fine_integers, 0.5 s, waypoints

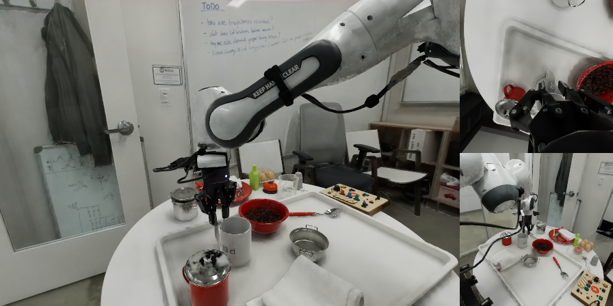R 681 227 99, -7 0 -100, 29 -96 -2, 36. Camera 225 436 415, 85 -46 -25, -48 -88 -3
68096,22741,9900,-30984,-4543,1110,3620

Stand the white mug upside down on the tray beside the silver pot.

69041,22779,6638,-31104,-4583,526,3731
